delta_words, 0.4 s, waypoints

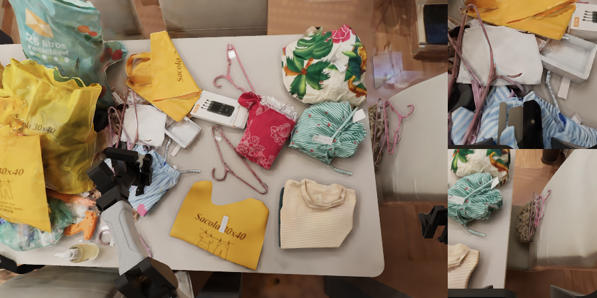R 491 834 10, 0 70 71, 100 -1 1, 74. L -371 991 177, 13 70 70, 98 0 -18, 74. Camera 1057, -8 97 24, 100 8 0

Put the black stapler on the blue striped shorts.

R right 0 tipaway 0 L left 2 up 34 near 3 tipaway 3 tipleft 1
